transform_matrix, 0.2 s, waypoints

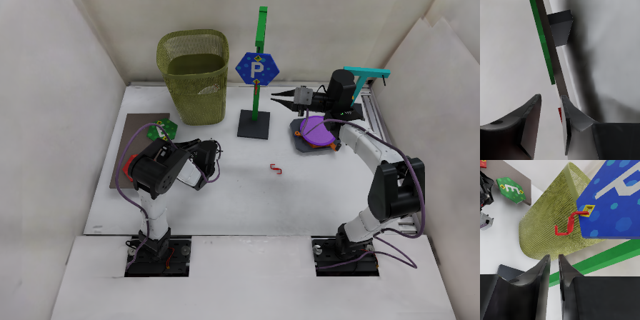R 396 -69 312, 18 98 -3, 70 -10 71, 11. L 371 289 68, 78 59 -23, -25 -5 -97, 21. Camera -190 44 943, 50 -1 -87, -1 -100 0
right matrix: -0.692 0.698 0.181 0.396 0.151 -0.105 0.983 -0.069 0.705 0.708 -0.033 0.312; gripper: 0.011
left matrix: 0.578 -0.247 0.778 0.371 -0.809 -0.048 0.586 0.289 -0.107 -0.968 -0.227 0.068; gripper: 0.021

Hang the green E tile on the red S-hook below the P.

right matrix: -0.692 0.699 0.181 0.396 0.151 -0.104 0.983 -0.069 0.706 0.708 -0.034 0.312
left matrix: 0.646 -0.047 0.762 0.387 -0.764 -0.041 0.644 0.280 0.001 -0.998 -0.062 0.087; gripper: 0.026
